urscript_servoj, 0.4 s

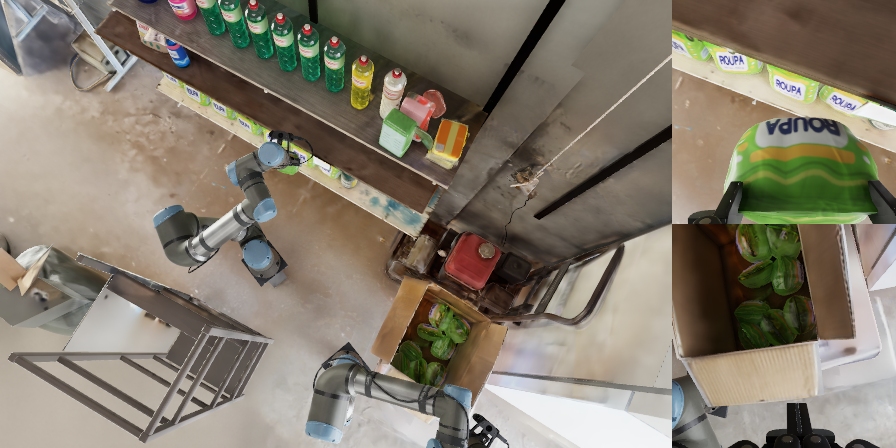R joints -142 -84 -65 -127 103 -63, 168 -639 522, 14 20 -97, 19 -97 -17, 1. L joints 77 -120 87 -67 -74 -54, 301 447 508, 25 23 -94, 66 -75 -1, 79. Camera 22 -206 2099, 17 20 -96, 78 -63 0
servoj([-2.4731, -1.4649, -1.1264, -2.2169, 1.7916, -1.1066]) # right
rq_move(253) # right
servoj([1.3401, -2.0942, 1.5153, -1.1620, -1.2967, -0.9392]) # left
rq_move(24) # left

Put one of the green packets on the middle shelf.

rq_move(255) # right
servoj([1.9184, -2.0298, 1.5403, -1.4368, -1.4032, -0.3786]) # left
rq_move(80) # left
